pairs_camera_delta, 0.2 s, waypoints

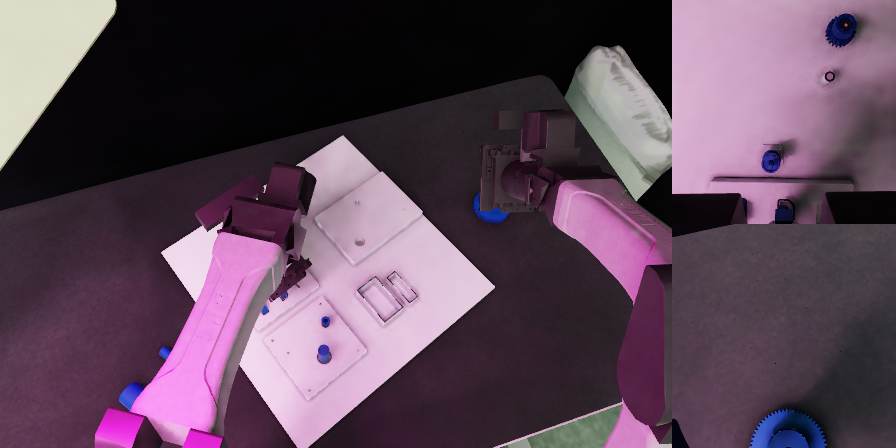R 269 -39 839, -3 -18 98, 100 -3 3, 50. L -83 98 756, -22 22 95, 76 -57 31, 10. Camera 757, 0 -47 -88

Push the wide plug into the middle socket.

R: position x=-2 y=+2 z=+11 rotation rx=-0.6 ry=+0.0 rz=+0.0 grip=-1 | L: position x=+2 y=-2 z=-2 rotation rx=+0.8 ry=+0.5 rz=-0.7 grip=-10
